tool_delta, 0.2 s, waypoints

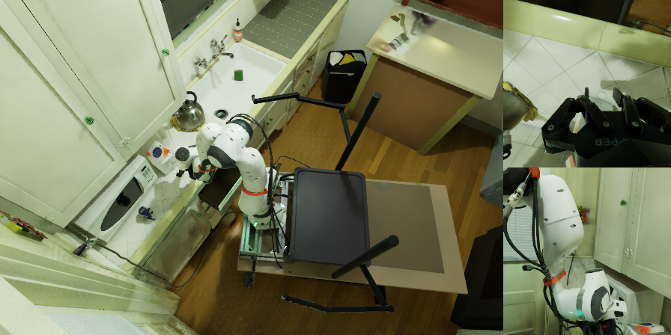R -400 1563 804, -19 95 25, -38 16 -91, 54. Camera 1644, 0 89 46, 100 0 0

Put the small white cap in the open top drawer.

R444516516494488537501
